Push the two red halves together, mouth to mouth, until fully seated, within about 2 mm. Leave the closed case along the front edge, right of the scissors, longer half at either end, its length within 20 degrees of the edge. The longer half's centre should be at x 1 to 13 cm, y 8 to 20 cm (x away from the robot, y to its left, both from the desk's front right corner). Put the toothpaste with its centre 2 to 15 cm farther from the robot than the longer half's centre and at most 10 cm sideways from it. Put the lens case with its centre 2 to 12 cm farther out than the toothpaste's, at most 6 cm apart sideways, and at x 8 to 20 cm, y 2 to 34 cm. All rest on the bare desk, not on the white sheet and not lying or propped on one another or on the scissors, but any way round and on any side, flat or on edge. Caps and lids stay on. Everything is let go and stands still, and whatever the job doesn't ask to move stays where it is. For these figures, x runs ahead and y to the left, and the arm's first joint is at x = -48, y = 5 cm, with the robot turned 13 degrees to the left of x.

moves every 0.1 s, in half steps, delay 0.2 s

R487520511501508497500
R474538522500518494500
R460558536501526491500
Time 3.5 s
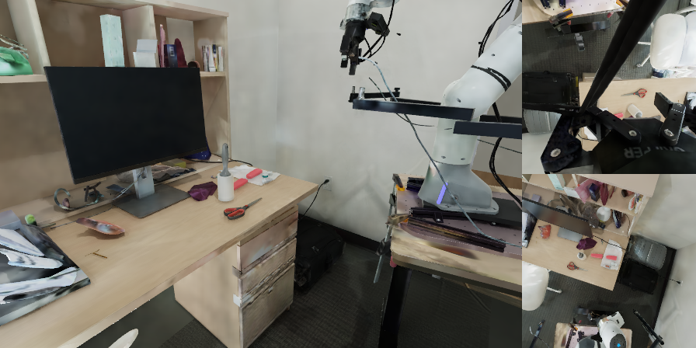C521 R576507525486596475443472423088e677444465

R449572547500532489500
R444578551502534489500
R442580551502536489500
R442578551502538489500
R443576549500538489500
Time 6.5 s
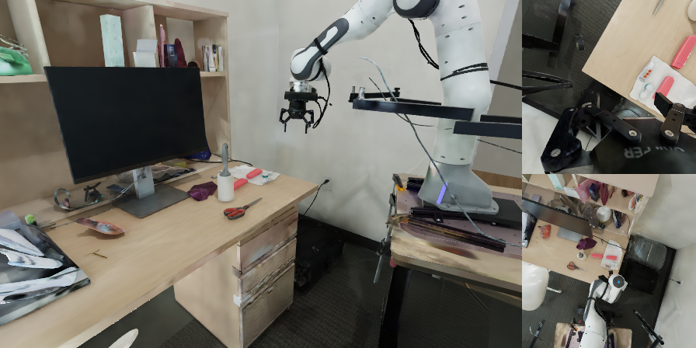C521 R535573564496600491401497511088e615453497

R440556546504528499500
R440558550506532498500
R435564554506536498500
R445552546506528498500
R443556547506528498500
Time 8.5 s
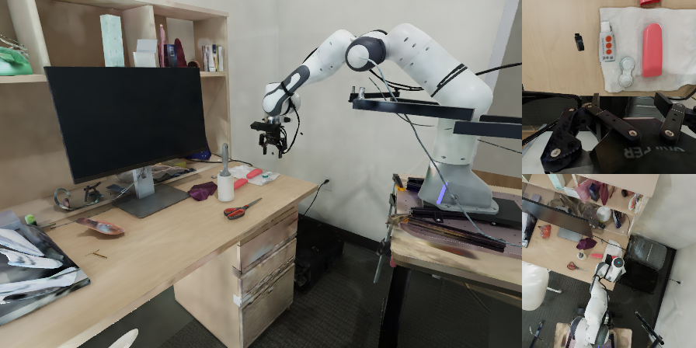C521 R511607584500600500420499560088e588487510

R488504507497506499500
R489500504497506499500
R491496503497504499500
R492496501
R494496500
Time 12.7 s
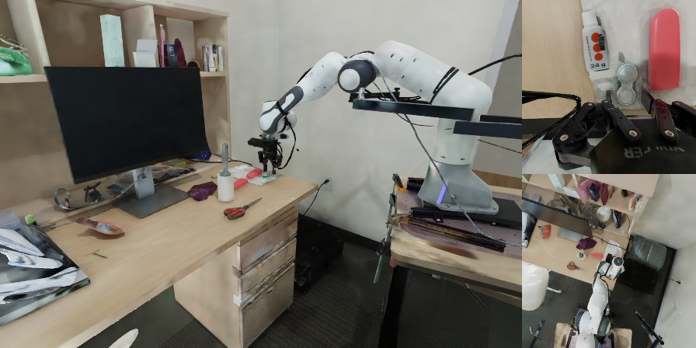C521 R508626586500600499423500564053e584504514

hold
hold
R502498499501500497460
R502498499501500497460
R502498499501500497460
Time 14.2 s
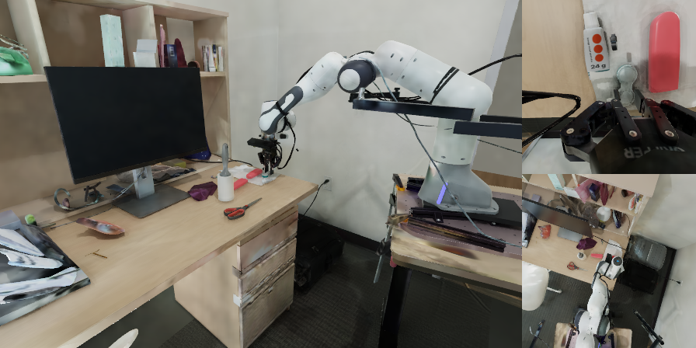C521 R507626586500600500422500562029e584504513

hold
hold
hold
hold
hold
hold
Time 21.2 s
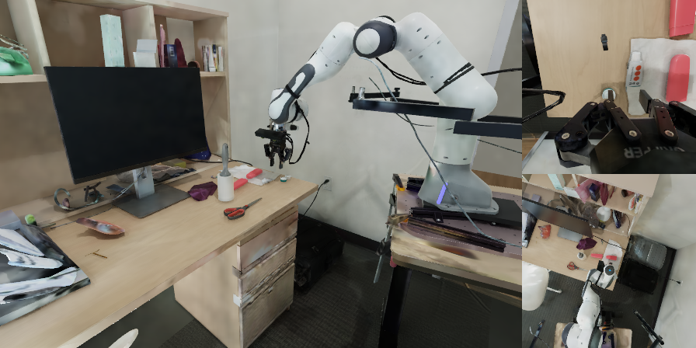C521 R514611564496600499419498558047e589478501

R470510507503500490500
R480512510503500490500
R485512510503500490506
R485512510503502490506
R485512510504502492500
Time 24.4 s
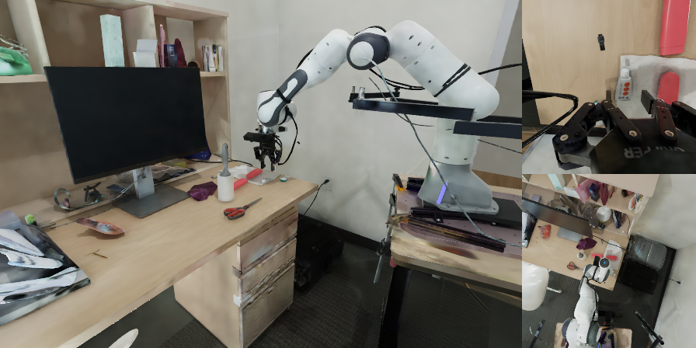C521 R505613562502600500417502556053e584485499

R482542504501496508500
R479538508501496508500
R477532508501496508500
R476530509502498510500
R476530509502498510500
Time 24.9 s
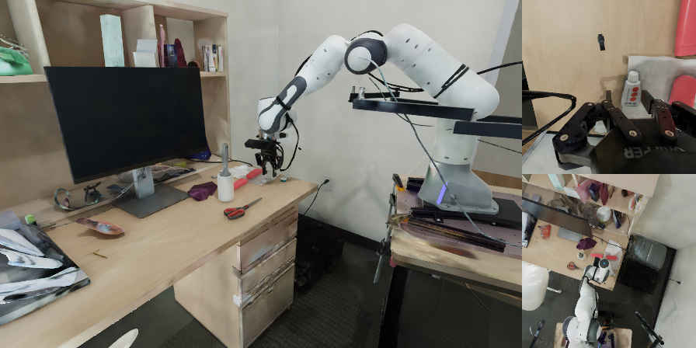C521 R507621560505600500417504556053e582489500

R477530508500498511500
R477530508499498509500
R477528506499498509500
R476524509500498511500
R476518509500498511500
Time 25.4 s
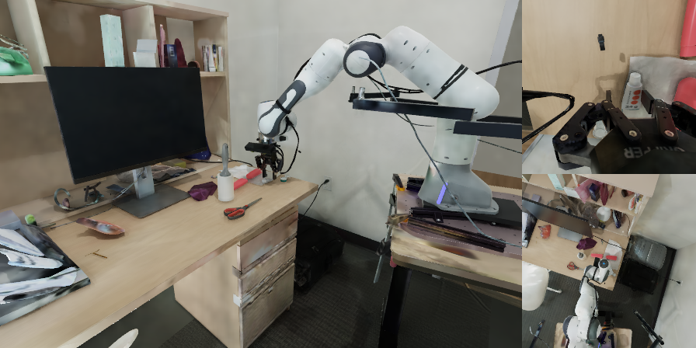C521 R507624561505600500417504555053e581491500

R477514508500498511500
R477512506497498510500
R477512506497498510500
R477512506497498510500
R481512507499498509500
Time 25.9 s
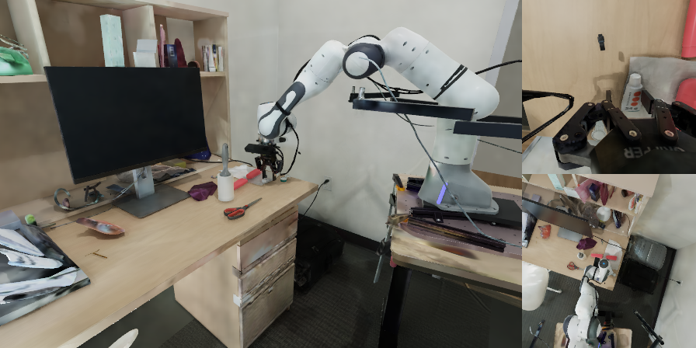C521 R507625561505600501417504555053e581492500

R489510504500500506500
R494506502
R496502500
R497498497
R499496498
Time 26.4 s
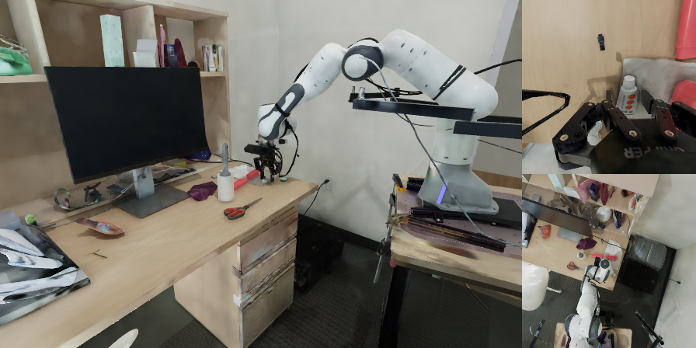C521 R504627562501600500416501555053e581494502

hold
R504498499
R504498499
R504498499
R504498499
R504498499
R504498499
R504498499500500500460
R504498499500500500460
R504498499500500500460
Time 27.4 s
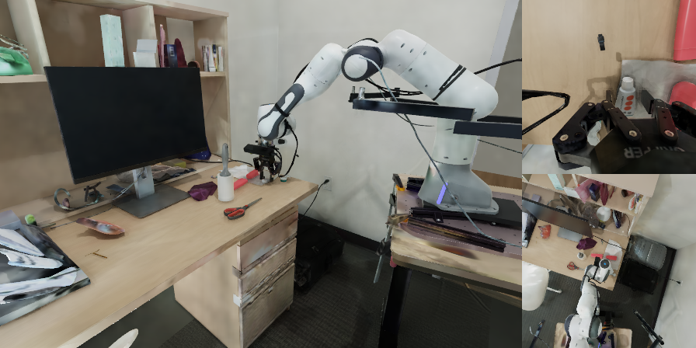C521 R504627562500600500416500555053e581494502

R504498499500500500460
R504498499500500500468
R504498499500500500476
R504498499500500500477
R504498499500500500477
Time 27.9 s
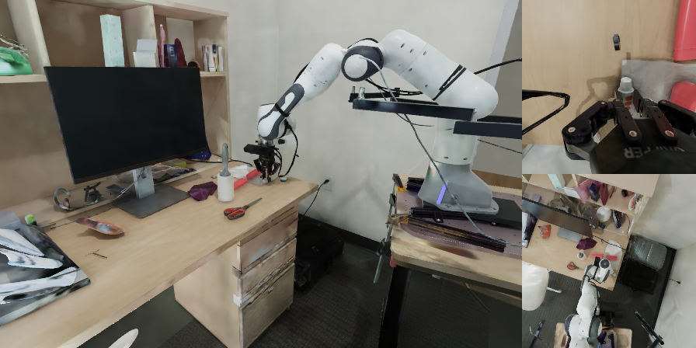C521 R504627562500600500416500555024e581494502

R504498499
R504496499
R502496499
hold
hold
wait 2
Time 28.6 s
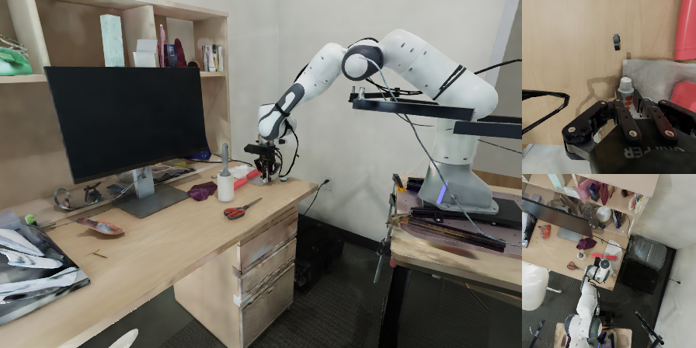C521 R504627562500600500416500555023e581494502

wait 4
R495498491
R489496483
R487492477
R486488473
R495472474
R504458475
R511450477
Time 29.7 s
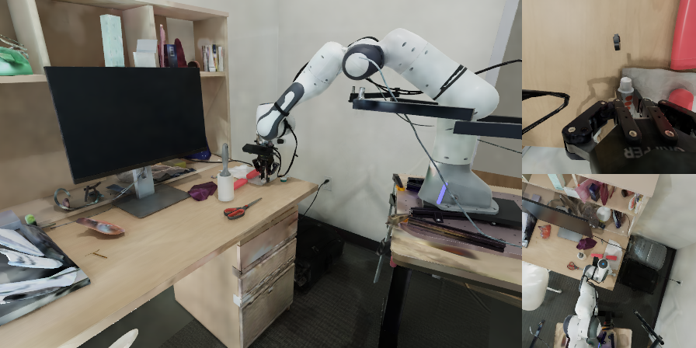C521 R502625558500600500415500553023e581492500

R516446479
R515460484499506496490
R515476488499506496490
R512492491499504496490
R511500494498504494490
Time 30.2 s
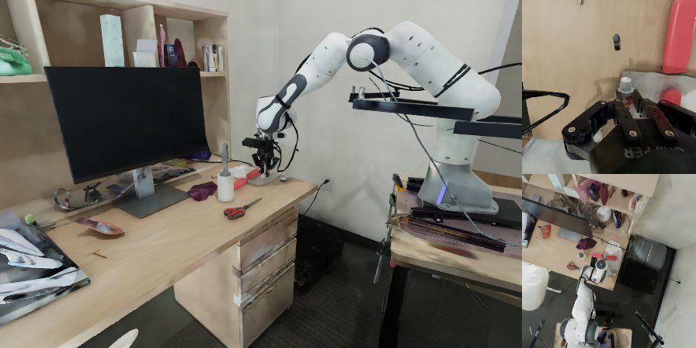C521 R502618555498600501415498553023e582486497

R509502497499504496490
R506500498499504496490
R504500499
hold
hold
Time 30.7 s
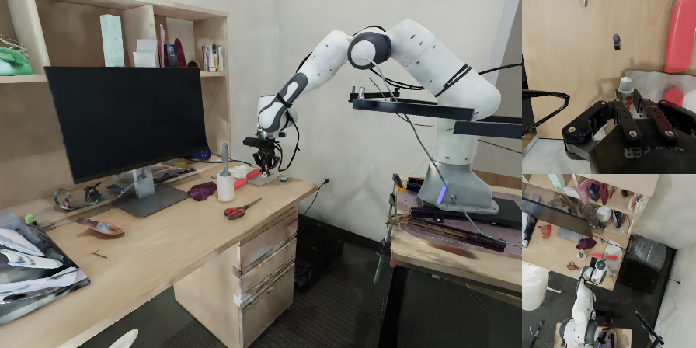C521 R503617555499600500416499554023e583485497

hold
R499498503
R497498503
R497500503
R497500503
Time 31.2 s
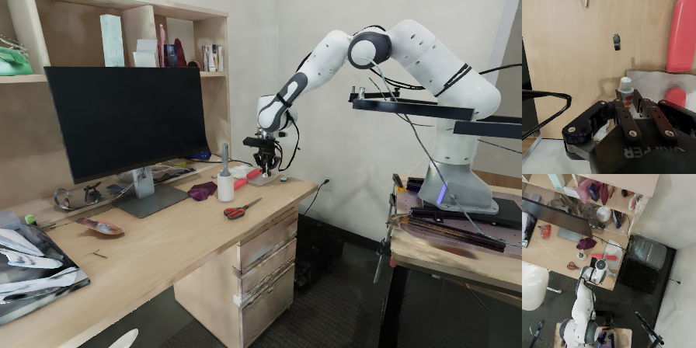C521 R504617554500600500416500555023e583485497

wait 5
R525504497500504500490
R551502494500506500490
R579502490500510500490
R599498485501512502490
R606492480501512504490
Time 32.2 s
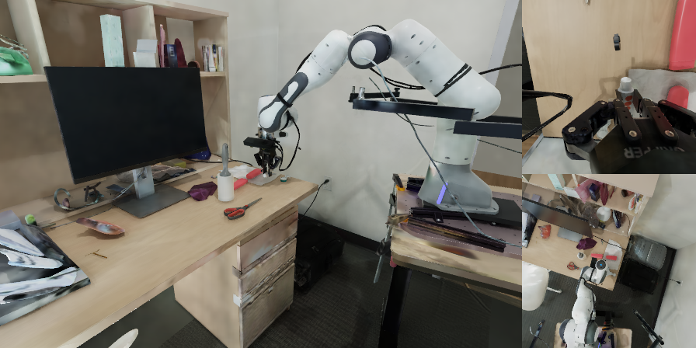C521 R506618555502600500417502556023e584484497

R602496477500512506490
R591500475500512506490
R577504478501510508490
R553502482501508508490
R534510488501504508490
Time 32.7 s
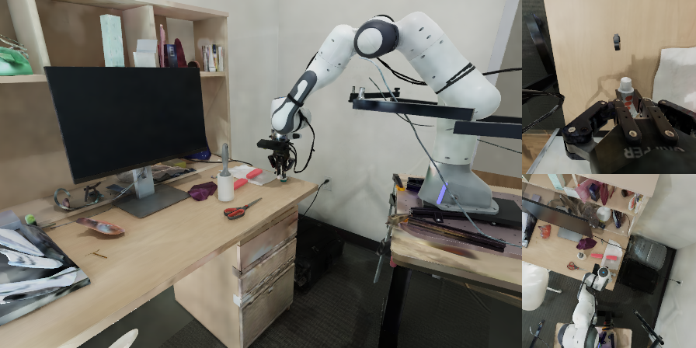C521 R522619553504600499421504561023e587477496

R518516491501502508490
R510520492501500508490
R506522493501500508490
R503520497503500508490
R502524499503500508490
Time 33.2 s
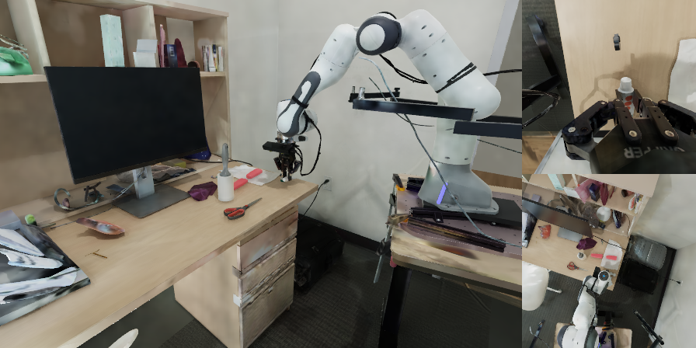C521 R527621552504600499422504563023e588475496

R500528500503498508490
R500530500503498508490
R498532501501498508490
R499526503501500508490
R498520505501500508490
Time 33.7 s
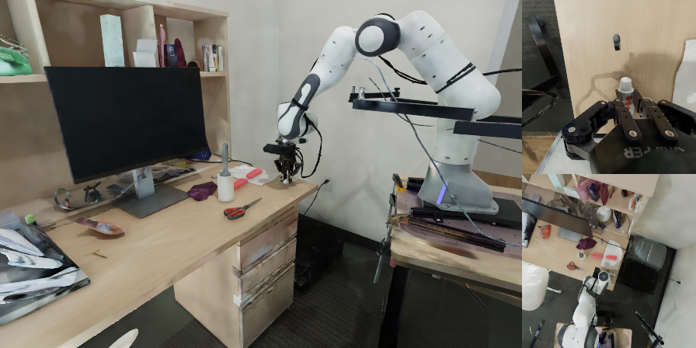C521 R528623551504600499423504563023e588476496

R496514506503498508490
R493510505503498509490
R493510505503498509490
R495510504503498508490
R499510503502498506490
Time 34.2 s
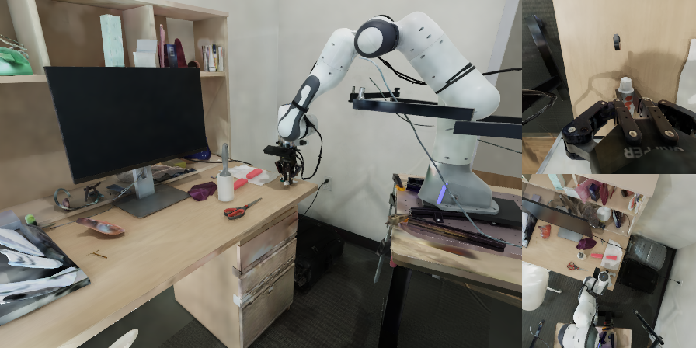C521 R528625551503600499423503564023e587477496

R503508501
R502504499
hold
hold
hold
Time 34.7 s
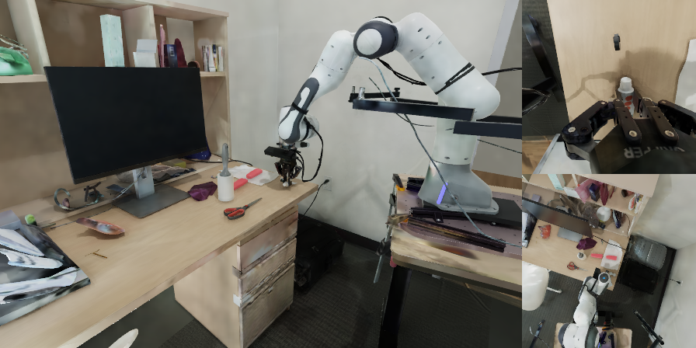C521 R528627552501600500422500563023e587478496

hold
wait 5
R502496499498500501514
R502496499498500501514
R502496499498500501514
R502496499500500500508
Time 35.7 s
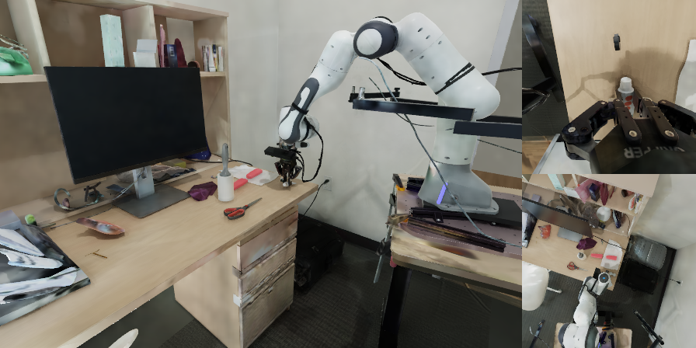C521 R528627551500600500422500563023e587478497

hold
hold
hold
hold
hold
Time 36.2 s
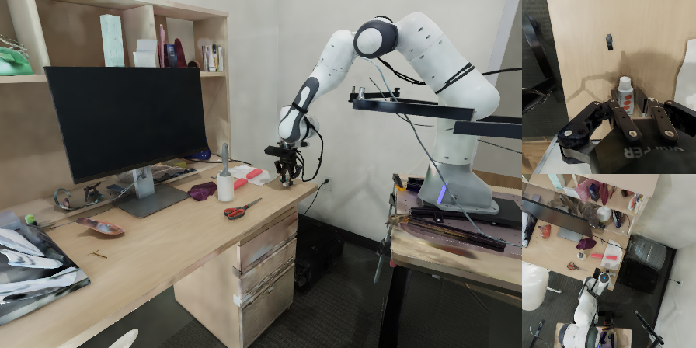C521 R528627552500600500422500563037e587478497

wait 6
R500476500
R500454500
R482430515500498500500
R467416527499496498500
R451432541500492496508
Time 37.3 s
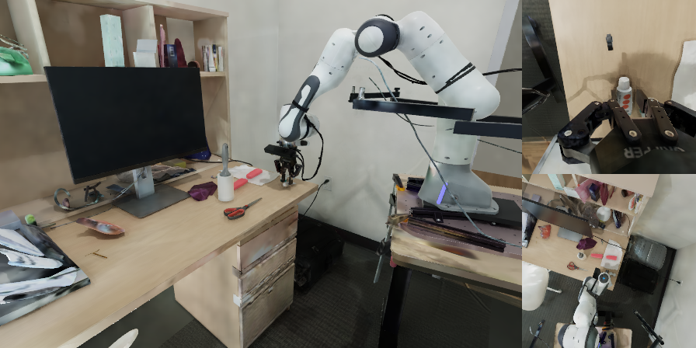C521 R527624552499600501422499563037e588476496

R437454555500490496508
R431478562502490495507
R425498568504490494505
R421510576504490492505
R420518579504490492500
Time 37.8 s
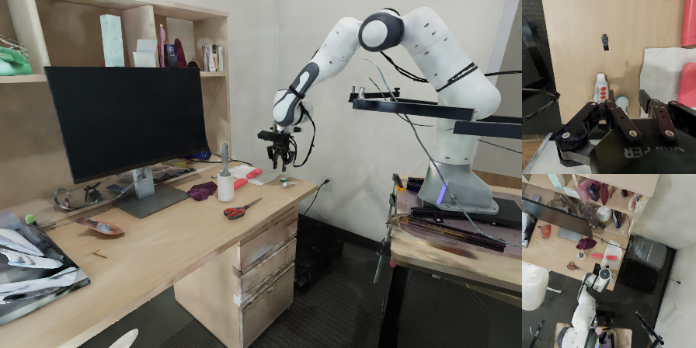C521 R517611557497600501420497560045e590474496

R417520582504488492505
R416520584505488492505
R417518580506488493500
R438520563504492494500
R444522557504492492500
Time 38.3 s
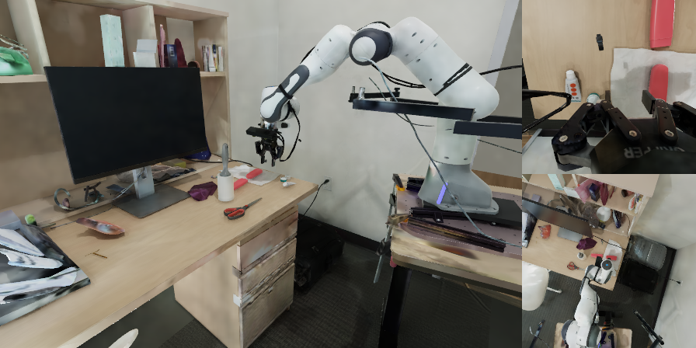C521 R505609566497600502417496556055e586482500

R451522552504492492500
R452518550504492492500
R457518546502494495500
R464518541502494495500
R474520533502496495500
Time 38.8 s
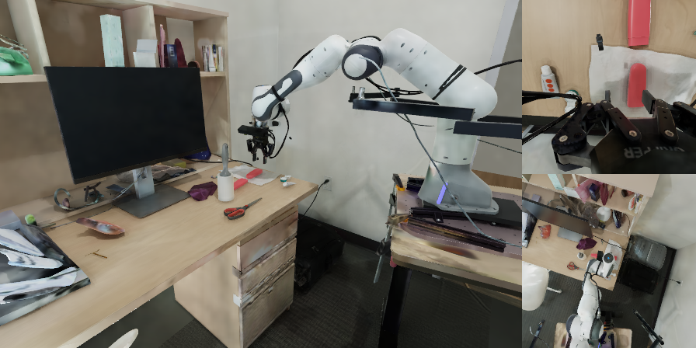C521 R495608574497600503415496552055e582492504

R479520529502496495505
R480520527502496493505
R480518527502496493500
R480518527502496495500
R481518528502496495500
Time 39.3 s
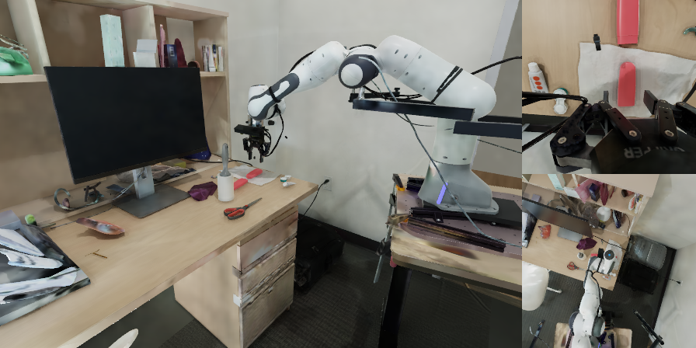C521 R490608577497600503414496550060e581499507

R487520522502498495500
R492520518502498495500
R497520514502498495500
R500518511502498493500
R500518511502498493500
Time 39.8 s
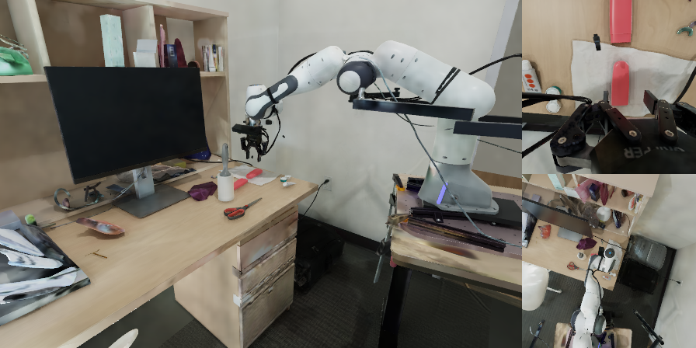C521 R487608580496600504413495549060e581504508

R500516511502500493500
R496512512
R489502510
R483492506
R484484502
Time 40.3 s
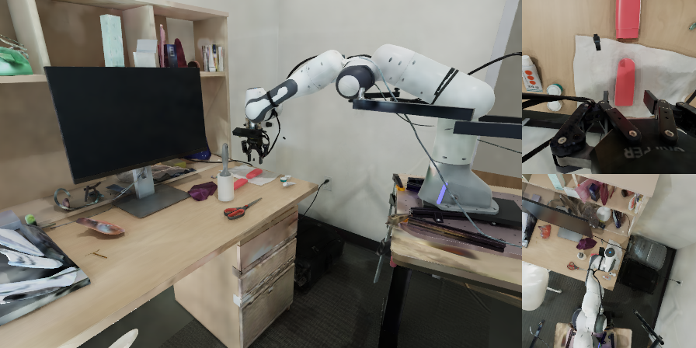C521 R490612581500600504412499548060e581507509

R487484499
R495490498
hold
R504502499
R506502498
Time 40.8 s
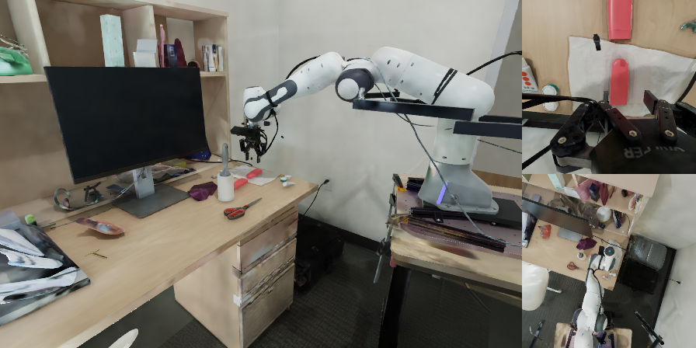C521 R487610581499600505413497549060e581509510

R506502498
R506502498
R504502499
R504502499
R504500499
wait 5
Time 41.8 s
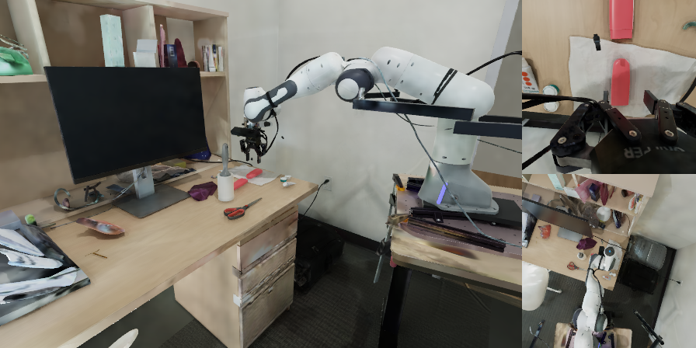C521 R487611581500600505413498549060e581509510

R500520500502498499500
R500540500506498498500
R498542501
R492552503506498500500
R489552506507500502500
R486548509507500502500
R485542510506500504500
R481536511506500504500
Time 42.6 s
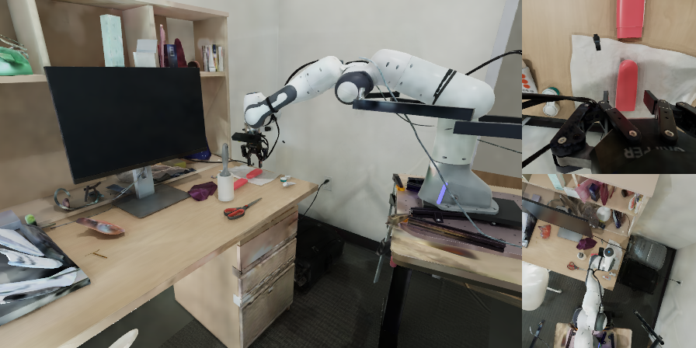C521 R489617580502600505413500548060e580512510

R478530510506500504500
R478526510506500504500
R477526513506500504500
R479526512506500504500
R480526514506500504500
